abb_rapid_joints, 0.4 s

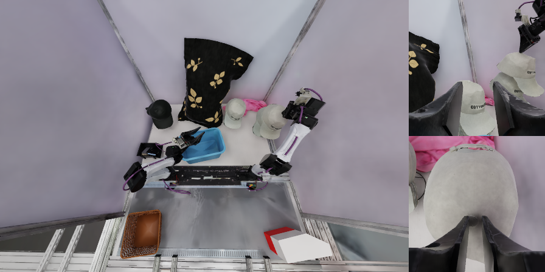R joints -39 83 104 -53 -25 -14, 333 -484 374, 87 -14 -48, -16 -99 0, 16. L joints -47 58 21 78 11 3, 196 60 374, 38 -66 65, -79 -60 -15, 36. Camera -166 17 955, 49 3 -87, 1 -100 -3
T_ROB_R: MoveAbsJ [-38.8,83.0,104.3,-53.2,-25.1,-14.4], vmax, fine, tool0;
T_ROB_R: g_MoveTo 16.2;
T_ROB_L: MoveAbsJ [-46.7,57.7,20.6,78.0,10.7,3.1], vmax, fine, tool0;
T_ROB_L: g_MoveTo 36.0;

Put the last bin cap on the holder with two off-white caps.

T_ROB_R: MoveAbsJ [-35.8,83.5,99.8,-48.6,-18.3,-6.4], vmax, fine, tool0;
T_ROB_R: g_MoveTo 0.0;
T_ROB_L: g_MoveTo 36.4;
